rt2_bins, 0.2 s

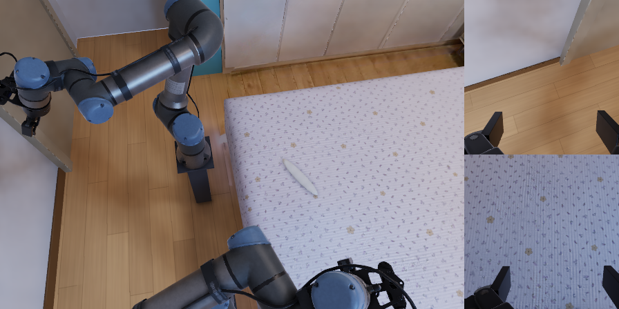R 371 -363 416, 48 0 -88, 2 -100 1, 88. L -481 314 365, -44 17 -88, 33 94 2, 88. Camera 58 -365 1228, 8 46 -88, 99 -17 0

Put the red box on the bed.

0 130 136 122 128 131 128 0 128 128 128 128 128 128 0
